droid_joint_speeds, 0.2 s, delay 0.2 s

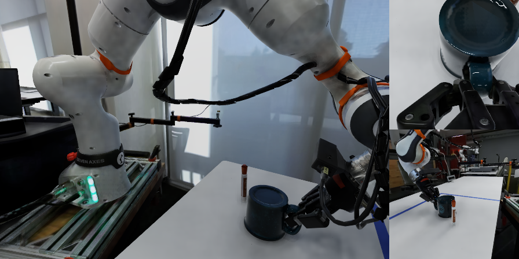R joints -15 46 6 -89 3 97 11, 519 -58 55, -58 24 -78, 39 92 -1, 24. Camera 357 -493 399, -16 94 -30, 99 17 0

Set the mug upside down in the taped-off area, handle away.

[0.01, 0.00, 0.00, 0.01, 0.00, -0.01, 0.00, 0.43]
